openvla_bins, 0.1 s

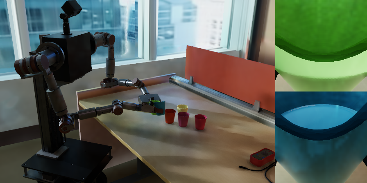R 136 126 1833, 94 18 30, 31 -5 -95, 66. L 113 121 1972, 28 56 -78, -96 10 -27, 66. Camera 868, 0 -94 -34

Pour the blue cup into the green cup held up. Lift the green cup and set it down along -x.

128 132 124 140 132 132 225 129 128 131 128 128 128 224
